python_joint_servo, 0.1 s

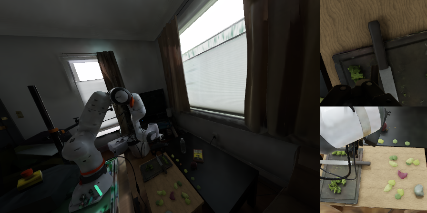R joints 3 36 7 -137 -24 171 -44, 449 101 229, -1 -2 -100, -97 25 0, 55. Camera 255 -620 885, 37 90 -22, 89 -41 -18
arm.servo_j([0.046, 0.621, 0.115, -2.390, -0.420, 2.990, -0.775])
arm.gripper.move(0.055)

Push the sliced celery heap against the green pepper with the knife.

arm.servo_j([0.045, 0.922, 0.078, -2.157, -0.532, 3.066, -0.949])
